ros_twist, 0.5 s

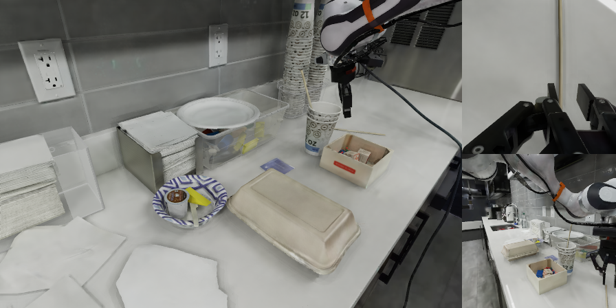R 525 -407 67, -30 -11 -95, -34 94 0, 28. Camera 405 528 422, 44 -72 -53, -84 -54 4

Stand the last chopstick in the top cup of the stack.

twist: {linear: {x: -0.002, y: 0.004, z: -0.079}, angular: {x: 0.00, y: 0.00, z: 0.00}}
gripper: {position: 0.028}
